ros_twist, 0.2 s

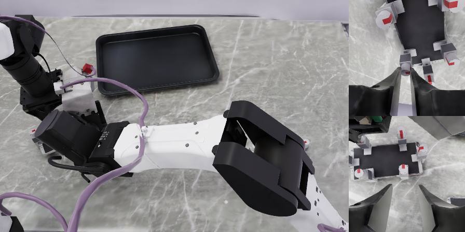R 275 201 83, 80 33 -51, 39 -92 0, 42. L 331 310 74, 4 -17 -99, -97 -23 -1, 14. Camera -116 2 711, 57 0 -82, 0 -100 0

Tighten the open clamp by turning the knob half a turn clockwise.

right_twist: {linear: {x: 0.000, y: 0.000, z: 0.000}, angular: {x: 0.00, y: 0.00, z: 0.00}}
right_gripper: {position: 0.042}
left_twist: {linear: {x: 0.005, y: 0.000, z: 0.003}, angular: {x: 0.00, y: 0.00, z: 0.00}}
left_gripper: {position: 0.007}
